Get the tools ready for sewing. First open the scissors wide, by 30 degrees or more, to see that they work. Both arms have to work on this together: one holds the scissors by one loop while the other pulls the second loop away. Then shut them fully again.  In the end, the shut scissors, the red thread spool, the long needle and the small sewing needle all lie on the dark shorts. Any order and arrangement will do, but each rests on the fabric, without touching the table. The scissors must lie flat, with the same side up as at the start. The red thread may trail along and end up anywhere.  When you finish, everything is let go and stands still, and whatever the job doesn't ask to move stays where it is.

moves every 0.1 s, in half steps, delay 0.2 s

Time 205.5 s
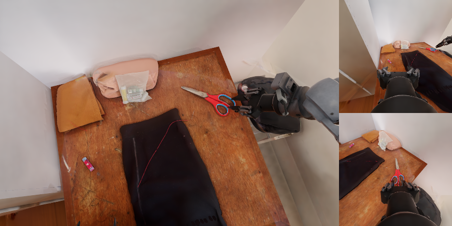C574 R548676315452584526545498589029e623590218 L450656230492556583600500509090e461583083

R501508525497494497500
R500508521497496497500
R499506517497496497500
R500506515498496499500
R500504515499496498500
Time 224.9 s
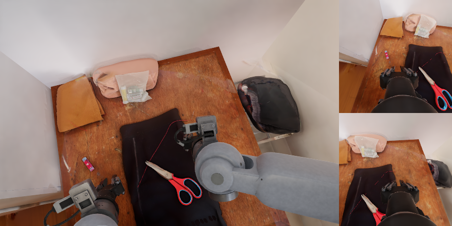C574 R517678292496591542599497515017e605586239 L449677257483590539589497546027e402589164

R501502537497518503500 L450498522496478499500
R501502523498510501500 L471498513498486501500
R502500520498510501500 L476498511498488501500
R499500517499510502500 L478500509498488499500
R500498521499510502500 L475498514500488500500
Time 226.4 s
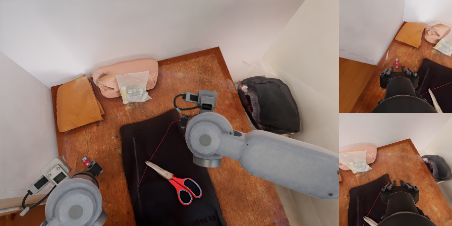C574 R517679302502592538600500494017e597588242 L434678262474593528574500568032e403589170

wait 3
R502512506498514501500 L495506506
R502522512498528501500 L492514509500502500500
R505528515499532498500 L492520509500504500500
R507530515499532498500 L492520509500504500500
R505524511499520498500 L494518506
R506518506 L494516506500504500500
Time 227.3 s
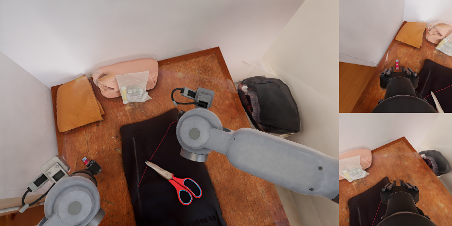C574 R517683305509593537596501473017e592591242 L432681264475593528575500567032e403589170

R507514504 L497514505e496494507
R504512501 L497512503e497494509
R502508499 L497510503
R501510498 L499512502
R503510497500500500495 L501508502500500500492
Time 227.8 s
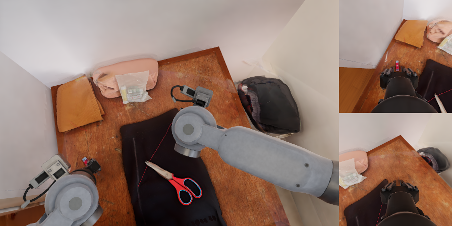C574 R517686307511592537595500470017e588592241 L430684264475593528576500565032e403588171

R505510494500500500495 L502504501500500500492
R505510494498500501491 L502502501500500500485
R504512493498498499494 L502502501500500500489
R502512493498498499489 L502502501500500500484
R504510493499498498493 L502502501500500500489
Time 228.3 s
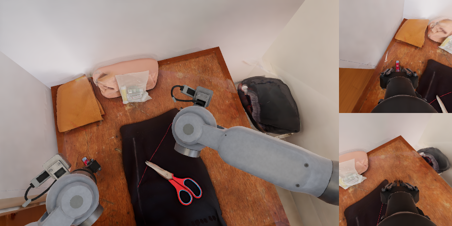C574 R517686307511592537595501470008e588592241 L430686265475593528576500565020e403589171

R502508493e502492508 L502500499502500499494
R502508493e502492508 L500500500500500500494e495492504
R502494493 L501492498500500500494e493490504
R502482493 L500480500
R501458498 L499460498
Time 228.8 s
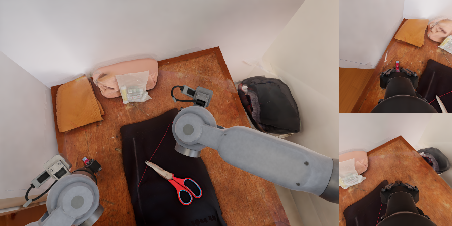C574 R517686307511592537596501471001e589591243 L431685265475593529576500566013e402588172

R501442502 L501444502
R497460505 L500460506
R497484503 L502484506
hold
hold
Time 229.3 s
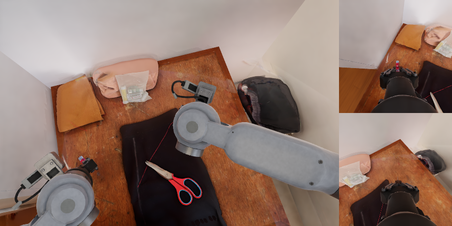C574 R518678306511592537596500471001e591589244 L430677265475592529575500566013e400585172

hold
hold
hold
hold
hold
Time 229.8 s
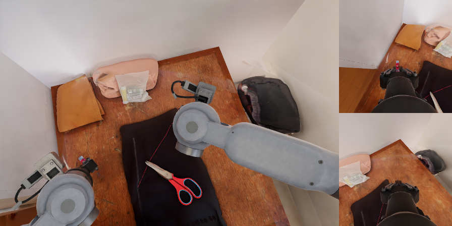C574 R517678306511592537596500471001e591589244 L431677265475592529575500566013e400585172

hold
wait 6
R491500486500490500499 L530502501500508500490
R481500472500478500499 L560502505500516500490
R476502470500476500499 L571502506499516498490
R477502467498476501499 L569500506499516498490
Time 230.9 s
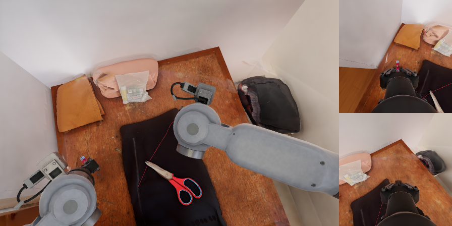C574 R516678304508592537598500478001e592588244 L436677265477592530579500561013e401586173

R477502465500474500499 L571500506500518500490
R480502469500476500499 L568502504500516500490
R477502465498476501499 L568502504500516500490
R477502467501474502499 L569502508500518500490
R478500469501476502499 L569502506502516499490
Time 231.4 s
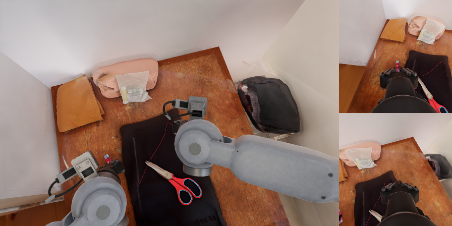C574 R511678296500593537600500500001e595587243 L452678266481593532587500550013e406590178

R480506470500482500499 L554506504502512499490
R482508476500484500499 L544510501500508500490
R483508478500486500499 L537512503500506500490
R488508483500490500499 L528510504500506500490e508498520
R493506490 L513506502e501492516
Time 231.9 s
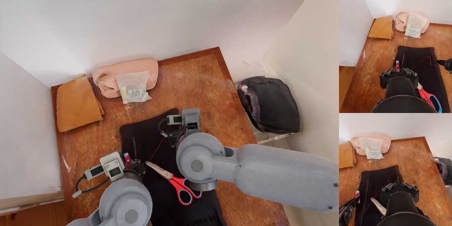C574 R506679290494593537599500517001e597587243 L466679267485593535592500540013e411593182

R493508490 L507506504
R490510488 L509510503
R490514486 L513510502
R495514489 L513510500
R495514489 L513512500
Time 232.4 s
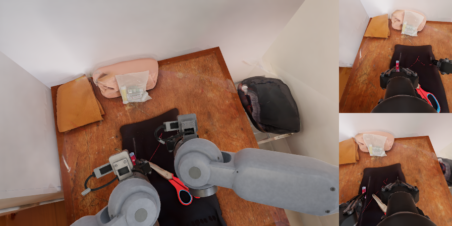C574 R504681288493593537598500519001e596588243 L469681267485593535592500539013e413593185

R493514490 L512514498
R494510494500500500514 L508510498499498498515e500494513
R499506496500500500513 L503508497499498498515e495490512
R500504500500502500511 L497500505501500502512
hold
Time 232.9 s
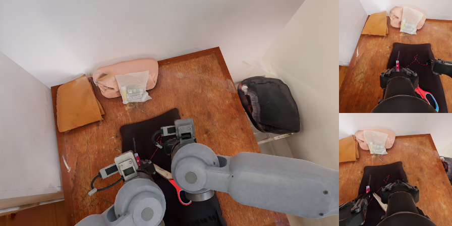C574 R503682286493592537598500519011e595589242 L471683267486593535592500539023e414593186

hold
hold
hold
hold
hold
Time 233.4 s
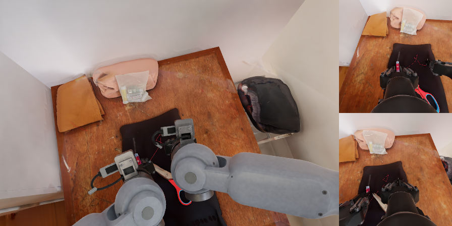C574 R503683286493593537598500519013e595589242 L470683267485593535592500539026e413592187

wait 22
R495468497501496502500 L502472487502502499500
R488436495501492502500 L503444476502504499500
R465446521502482501500 L504446465504514499513
R446476542503474503500 L501460462508522500513
R466494538502482501500 L500482465504518501509
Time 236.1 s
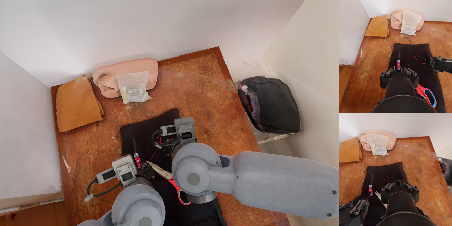C574 R500675286490592537597501525013e595587244 L471675264486592537594500535030e409590184

R470500538504482499500 L504488459502518501513
R453502544504474499500 L500482458506522500511
R464500538502480499500 L498488459504518501508
R470504538502482499500 L500486458504516501513
R466510538502480499500 L502484460504518501511
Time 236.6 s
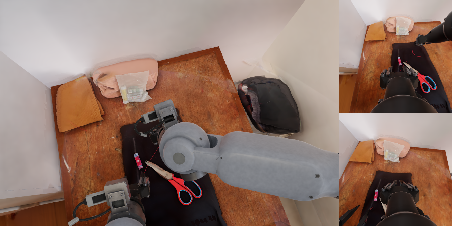C574 R489675296482591536590501544013e588582250 L469671255491589544598500520048e401584177

R466508538502482501500e466464531 L500488458502518501508
R484504524502490499500e480462529 L503494476502510499500
R492506521503492497506 L502500487
R482510516502490499506 L503500495
R484510517502490499500 L501500496
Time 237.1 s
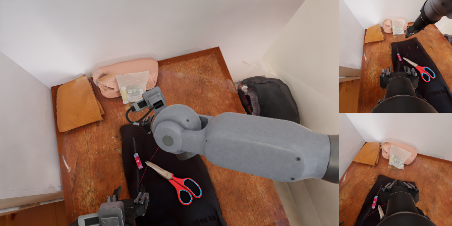C574 R481676303476591535583501556015e582577255 L469668249496588548600500509059e396580171

R490506516502492499500e479468521
R491504513500494500500e480464523
R495502516501494498500
R493504512502494499500
R490504509502494499500
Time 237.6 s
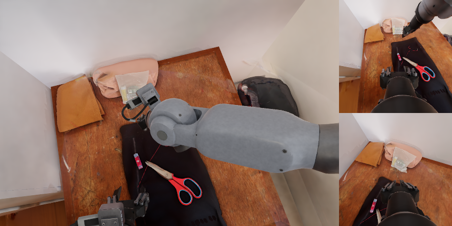C574 R478678306474591533579500561019e577572258 L469668249496588548600500509059e396580171

R495504510500494500500e481476514
R496502507e485476513
R505500509
hold
hold
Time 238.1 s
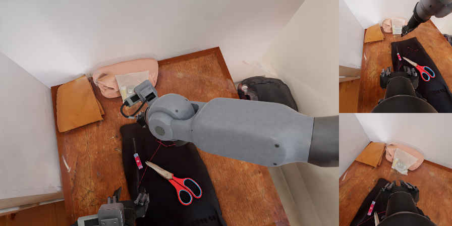C574 R476679308472590533577500564019e574569260 L469668248496588547600500509059e396580171

hold
R495506504500488500500
R492512507500476500500
R496516516501474498500
R498516515501474498500
R496516516501472498500e471472513
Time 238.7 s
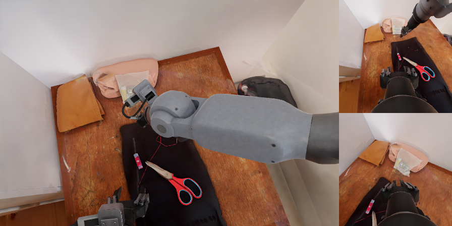C574 R474681308467590528567501574019e572567261 L469668248496588547600500509059e396580171

R499516517501472498500e466472512
R501514518503486497500
R504516513
R501516502
R502514499
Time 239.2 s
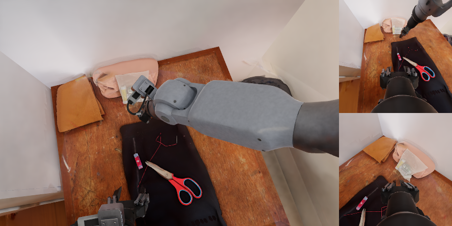C574 R472685311464590523553500584019e566564262 L469668248496588547600500509059e396580171

R504510501
R502506499
R503508497500500500493e492490502
R503508497500500500493e490490503
R506508494499498498490
